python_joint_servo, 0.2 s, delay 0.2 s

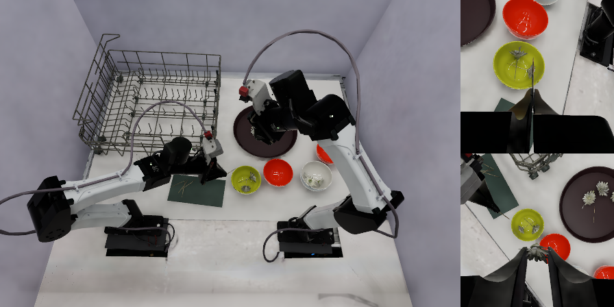R joints 42 79 110 -80 -7 -13, 198 -101 357, 39 53 -75, 84 -54 5, 25. L joints -53 62 35 4 22 -5, 150 -6 176, 21 -91 -37, -92 -31 24, 1. Camera -199 -21 976, 47 0 -88, 4 -100 2
right.servo_j([0.732, 1.387, 1.928, -1.390, -0.128, -0.235])
right.gripper.move(0.025)
left.servo_j([-0.920, 1.087, 0.606, 0.065, 0.381, -0.090])
left.gripper.move(0.001)

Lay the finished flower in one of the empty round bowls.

right.servo_j([0.773, 1.347, 1.882, -1.348, -0.045, -0.335])
right.gripper.move(0.019)
left.servo_j([-0.850, 1.182, 0.721, 0.315, 0.610, -0.043])
left.gripper.move(0.000)
